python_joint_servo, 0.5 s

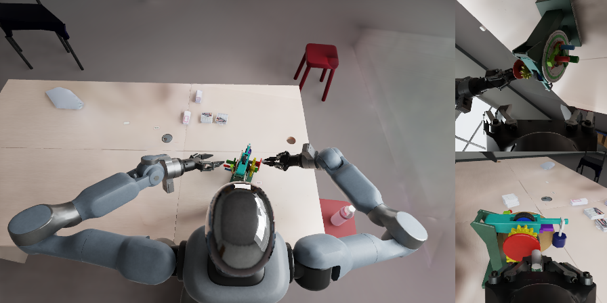R joints -14 22 -29 96 49 -12 -48, 484 -150 173, 24 80 -55, 96 -29 0, 15. L joints -56 -10 99 -127 70 -15 -5, 429 68 290, 46 -78 -42, 64 62 -45, 80. Camera -116 27 1247, 52 0 -85, 2 -100 1
right.servo_j([-0.245, 0.381, -0.499, 1.683, 0.855, -0.209, -0.839])
right.gripper.move(0.015)
left.servo_j([-0.971, -0.182, 1.724, -2.224, 1.223, -0.258, -0.093])
left.gripper.move(0.080)

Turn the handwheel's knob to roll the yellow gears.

right.servo_j([-0.233, 0.372, -0.490, 1.695, 0.866, -0.223, -0.846])
right.gripper.move(0.000)
